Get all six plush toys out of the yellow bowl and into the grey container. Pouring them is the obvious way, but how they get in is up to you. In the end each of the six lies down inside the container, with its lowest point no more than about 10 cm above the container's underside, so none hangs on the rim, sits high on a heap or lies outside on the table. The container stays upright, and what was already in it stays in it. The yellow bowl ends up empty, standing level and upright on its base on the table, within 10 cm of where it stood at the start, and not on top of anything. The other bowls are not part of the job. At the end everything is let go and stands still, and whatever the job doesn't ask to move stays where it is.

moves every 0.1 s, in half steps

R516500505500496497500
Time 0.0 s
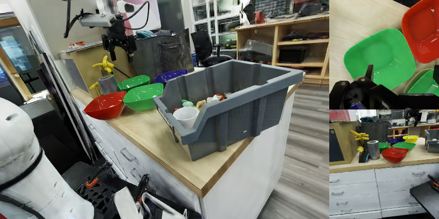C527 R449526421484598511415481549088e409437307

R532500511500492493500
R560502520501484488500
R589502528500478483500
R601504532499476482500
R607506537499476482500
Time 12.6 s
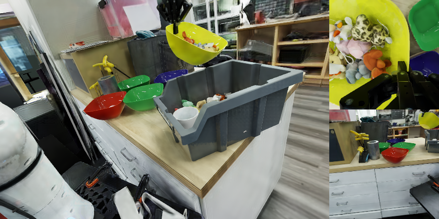C527 R508509413487597518420479556003e426440322

R496468428530540537498
R501470428533538539498
R509474434536532539498
R514476438540528540498
R522478447544518538498
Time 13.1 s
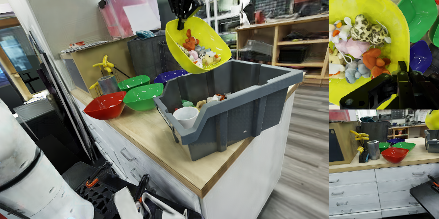C527 R511506401473589537440454566003e425439315

R528480451547512537498
R536480455548506536498
R544484458548502536498
R553484459548500536498
R563482459548498536498
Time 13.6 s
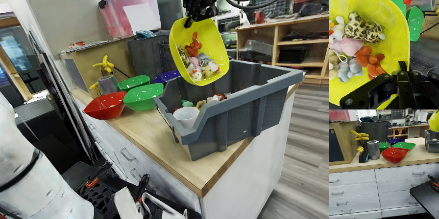C527 R516504388456564563461423551003e433441315

R573480462548498533498
R582480463548498533498
R587482467546498532498
R590484469546498532498
R591486471547496530498
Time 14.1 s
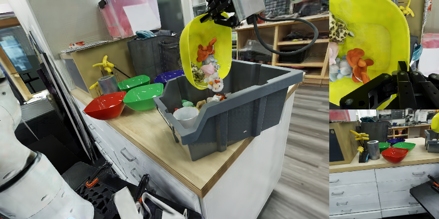C527 R527503379446533577482406528003e451449319

R590488472546496529498
R571490481535496521498
R565492483531496518498
R555486486528496516498
R551480485528496516498
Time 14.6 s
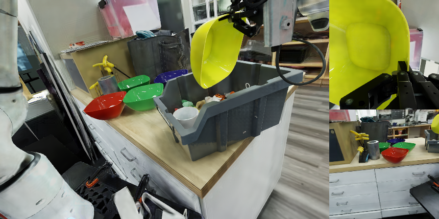C527 R537504375442509581496400508003e467462319

R546482484524498515498
R542484484520498513498
R538484486519498511498
R532482487517498510498
R531482488516498512498
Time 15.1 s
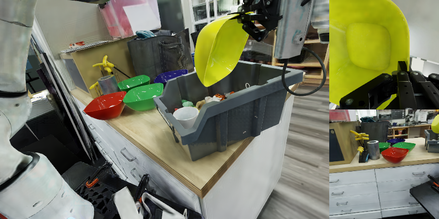C527 R542504372442497581503400498003e474469317

R530484487516498512498
R528484489516498509498
R523484489512498507498
R519482491509498504498
R516480495508498503498
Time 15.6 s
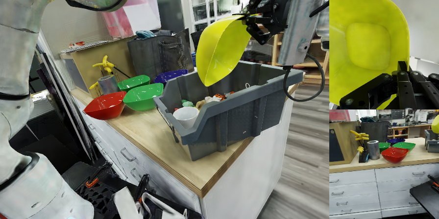C527 R544505371442491581507400494003e477472316

R514478498506500502498
R514478498506500502498
R512480497506500502498
R511484496506500502498
R508492496
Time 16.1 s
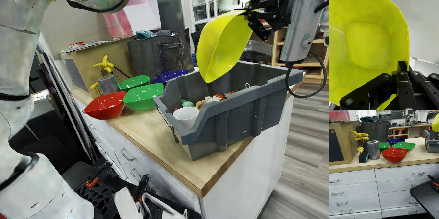C527 R545502371442489581507401492003e477473316

R504498498
hold
hold
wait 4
R490498507494500495498
R482496514487500490498
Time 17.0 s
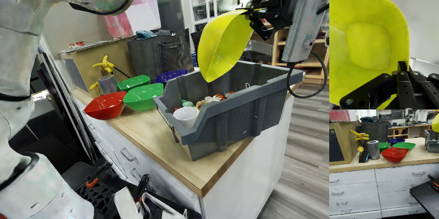C527 R546502370442488580508401491003e477473316

R461494526475500479498
R443494537463500470498
R428496544455502459498
R418496544455504457498
R411500539456506455498
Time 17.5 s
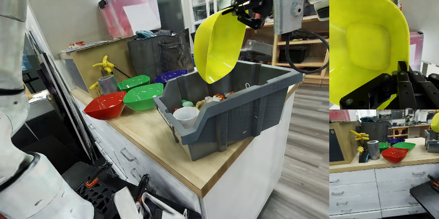C527 R538501378440516578491401514003e468463320

R407506531459506457498
R406514530459506457498
R406518530461504459498
R409520535461502459498
R413520537461502459498
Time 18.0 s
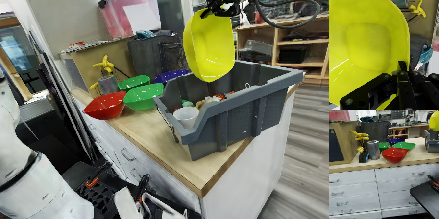C527 R526501388449550569469414539003e447447321

R419520539460502460498
R421518539460502460498
R425518537458500459498
R428518534458500459498
R433520533459494457498
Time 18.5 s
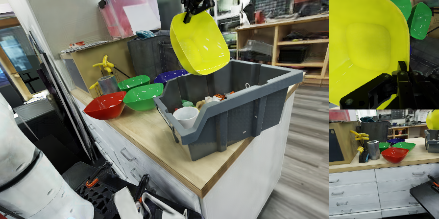C527 R515502399463576553452436559003e431440317

R441522533461488459498
R450526538464480458498
R461528543465474459498
R472534549468468459498
R481534553471464459498
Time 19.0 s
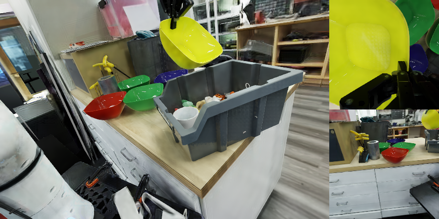C527 R505505410475592531432461562003e425439318

R496534556472462457498
R506534559474460458498
R517538565477458458498
R524538568478456459498
R534546568481452459498
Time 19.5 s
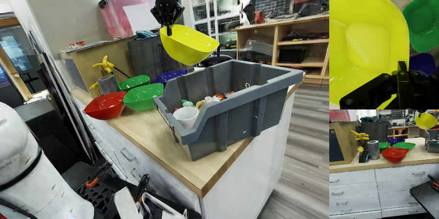C527 R502511422491599513415485550003e426440325

R542550568484448458498
R551558565485446459498
R557562564487446460498
R550548547489456467498
R554550545491456471498
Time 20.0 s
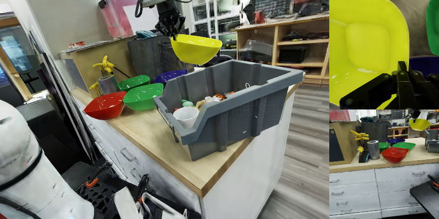C527 R507521434506600507404504528003e429444334

R558550543493454470498
R556544539493456472498
R559552541494456471498
R562556544496454472498
R561556542496454472498
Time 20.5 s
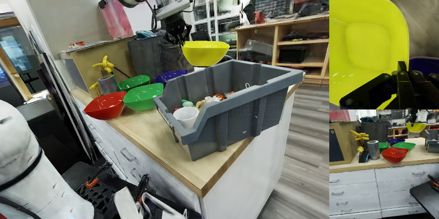C527 R515532441517598508402516510003e433447341

R561564538496454475498
R564568535496454475498
R569570531496452475498
R565578523498454476498
R559584518498454479498
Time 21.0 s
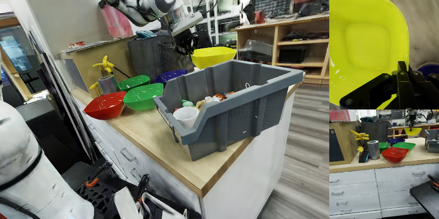C527 R525545447524596513404526490003e438453347

R549588514497454480498
R533564509497462483498
R520566507496470485498
R512564507498476486498
R508562506498478486498
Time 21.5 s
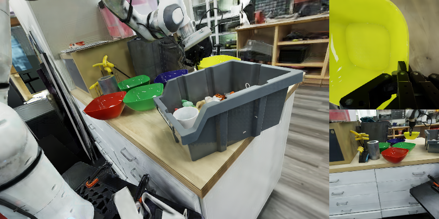C527 R530560450527595516407530480003e443458352

R505560504497480488498
R504554501497482488498
R504544501498482489498
R504534498498484489498
R502526497497484490498
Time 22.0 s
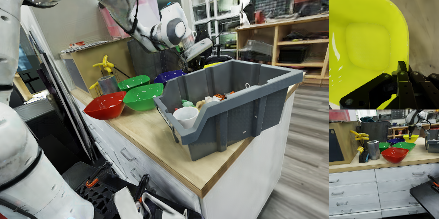C527 R531570451528595517407531478003e445462356

R502520494497484490498
R502516494497484490498
R504516495497484490498
R501516496497484490498
R501516496497484490498
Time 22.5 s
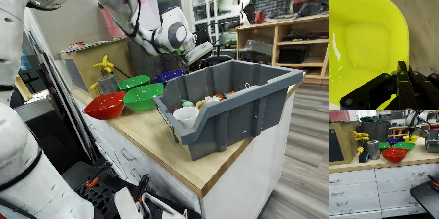C527 R531573451528594517408531478003e446463357

R499514494497486490498
R499512494497486490498
R498512493496486492498
R499512492496486492498
R499512492496486492498
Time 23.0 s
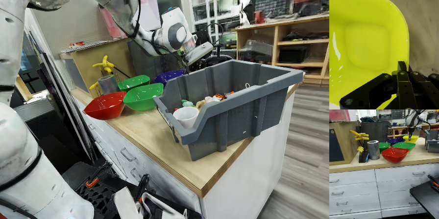C527 R531573451529594518408532477003e446463357

R499512492496486492498
R498510493498488493498
R498506493498490496498
R496502495498494499498
R496500495
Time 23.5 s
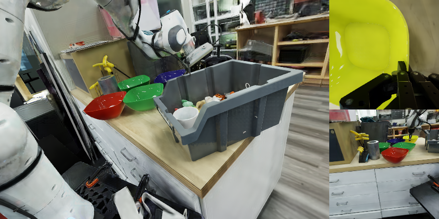C527 R531574451531593518411535472003e446463357

R496500495498498499532
R496500495499500502532
R496500495500500500528
R500492500500500500519
R502488504501500498509
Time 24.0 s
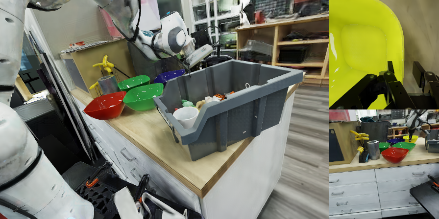C527 R531576450530594518411534471035e446463357

R502488504
R500490503
R502492501
R500496500
hold
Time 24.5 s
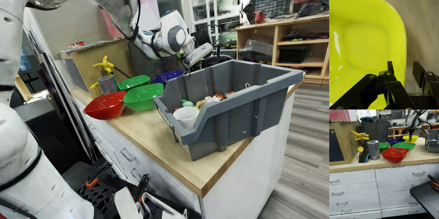C527 R531574450531593518411535472035e446463356

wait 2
R497492498
R494484495
R486458492
R478438486
R470412480498502503540
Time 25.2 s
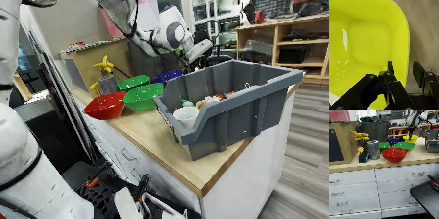C527 R531569450532593519411536472036e444460354

R463394475498502503540
R466384475498502503540
R466382475498502503540
R473404480495502504531
R477426483495500504521
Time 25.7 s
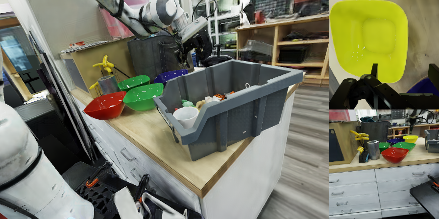C527 R527548448532593519411537472081e438452347

R483460490495500504512
R488486493
R492502497
R494506498
R493506500
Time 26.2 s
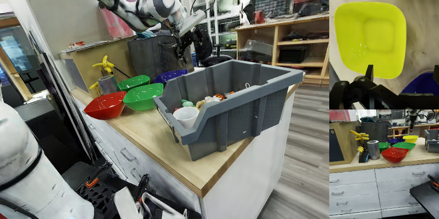C527 R526544447532593518411536472088e437450345

R493506500
R494504501
hold
hold
hold
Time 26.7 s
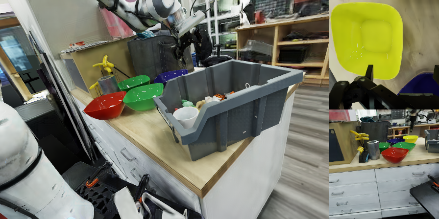C527 R525544447531594517411535472088e437450345

R503500502
R503500502
R503500502
R503500502
R503500502
R503500502
R503500502
R503500502
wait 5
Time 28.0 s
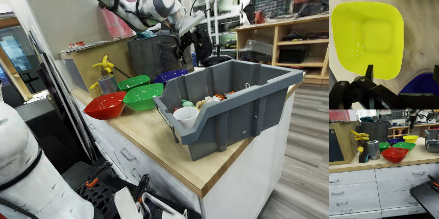C527 R526544447531594517411535471088e437451345

hold
hold
hold
hold
hold
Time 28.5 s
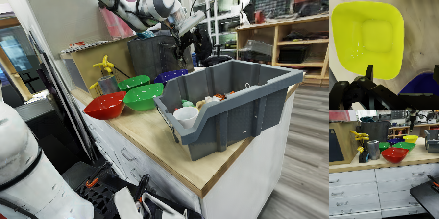C527 R526544447531594517411535471088e437451345

hold
hold
hold
hold
hold
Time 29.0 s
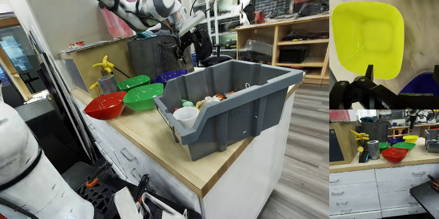C527 R526544447531594517411535472088e437451345

done
